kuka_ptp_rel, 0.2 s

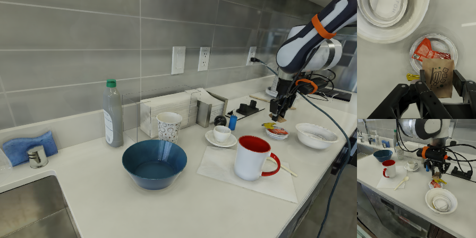R joints -10 14 -20 -125 -1 143 -20, 492 -302 87, 1 -12 -99, 12 98 -12, 45. Camera 220 506 393, 67 -61 -43, -64 -76 8

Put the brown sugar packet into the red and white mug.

PTP_REL {A1 -0.05, A2 0.06, A3 0.09, A4 0.06, A5 -0.09, A6 -0.08, A7 -0.04}
GRIP(5.4)
